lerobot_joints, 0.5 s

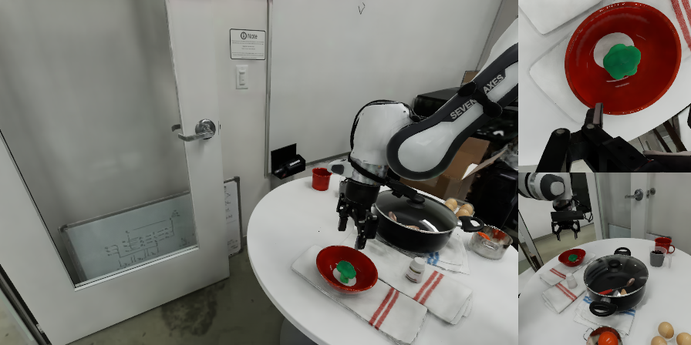R joints 0 54 19 -98 -10 149 -44, 606 229 155, -8 16 -98, -90 42 14, 78. Camera 345 714 602, 71 -53 -46, -59 -81 1
{"j1.pos": -0.4, "j2.pos": 54.2, "j3.pos": 19.5, "j4.pos": -98.2, "j5.pos": -10.5, "j6.pos": 148.8, "j7.pos": -43.8, "grip.pos": 92}

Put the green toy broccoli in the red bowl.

{"done": true}
